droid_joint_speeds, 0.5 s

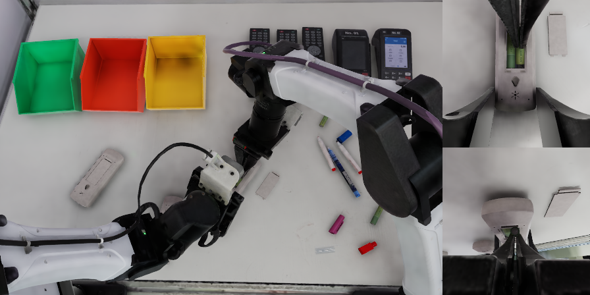R joints 37 128 99 -70 -17 72, 259 -13 37, -29 15 -94, -59 -81 6, 2. L joints -63 89 24 27 -23 -16, 203 32 21, 68 -47 -56, -57 -82 -1, 49. Camera 1 3 703, 42 4 -91, 2 -100 -4

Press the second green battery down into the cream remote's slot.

[-0.04, -0.21, -0.02, -0.02, -0.01, -0.03, 0.98, 0.00, 0.00, 0.00, 0.00, 0.00, 0.00, 0.66]
